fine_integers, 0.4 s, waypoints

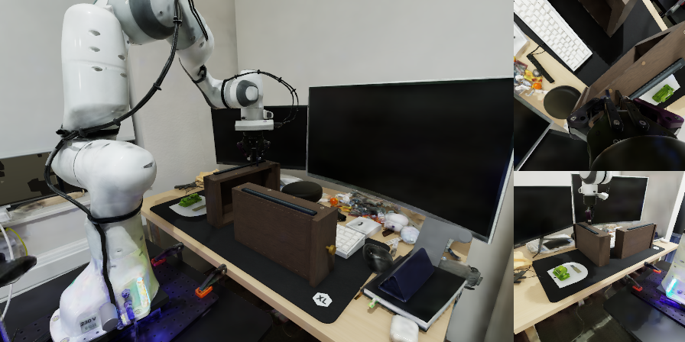R 565 94 216, 0 0 -100, -66 75 0, 20. Camera -164 -589 488, 70 65 -29, 67 -74 -3
56513,9387,21552,10982,-29388,-14,2002

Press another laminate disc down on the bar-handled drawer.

56575,9498,20533,11017,-29452,-25,2000
